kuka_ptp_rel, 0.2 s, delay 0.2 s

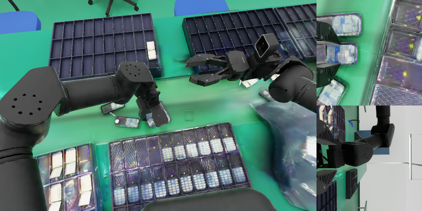R joints -68 -68 87 -95 -81 -21 62, 456 -111 311, 0 100 0, 100 0 -1, 51. L joints 81 163 55 -84 4 -9 -59, 425 37 23, 1 0 -100, -26 97 0, 38. Camera 155 36 782, 39 -5 -92, -14 -99 0

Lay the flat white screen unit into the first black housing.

R: GRIP(52.0)
L: PTP_REL {A1 0.35, A2 0.13, A3 0.18, A4 0.18, A5 -0.25, A6 0.13, A7 -0.04}
L: GRIP(27.1)
